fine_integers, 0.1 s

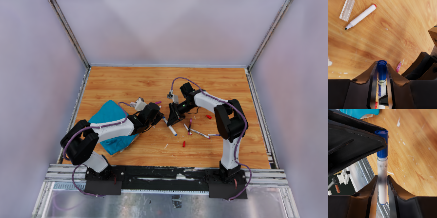R 255 -18 82, -25 79 -56, 39 -44 -81, 14. L 302 31 90, 74 -23 -64, 39 -62 68, 14. Camera -178 -12 970, 51 3 -86, 3 -100 -1
25520,-1760,8172,-20800,-5809,453,1392,30188,3140,8965,22576,9193,8916,1372

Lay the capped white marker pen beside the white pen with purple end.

26210,-1553,8319,-20734,-6019,41,0,29341,2518,8593,22771,8817,8412,0
